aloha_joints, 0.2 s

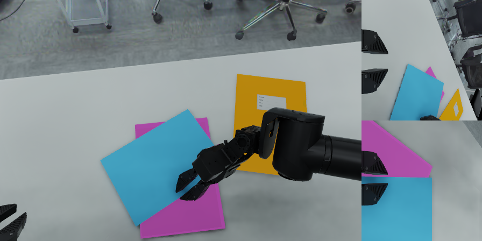R joints -58 -55 84 -123 -26 24 53, 272 -8 34, -29 57 -77, 89 45 0, 16. L joints -7 135 -85 -130 62 -51 -12, 243 358 159, 60 -51 -62, -65 -76 0, 27. Camera 165 12 770, 39 -4 -92, -11 -99 0
[-0.125, 2.362, -1.491, -2.270, 1.085, -0.884, -0.203, 0.25, -1.016, -0.962, 1.462, -2.140, -0.447, 0.427, 0.931, 0.14]

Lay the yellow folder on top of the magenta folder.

[-0.125, 2.362, -1.491, -2.270, 1.085, -0.884, -0.203, 0.26, -1.040, -1.018, 1.429, -2.183, -0.521, 0.466, 0.924, 0.19]
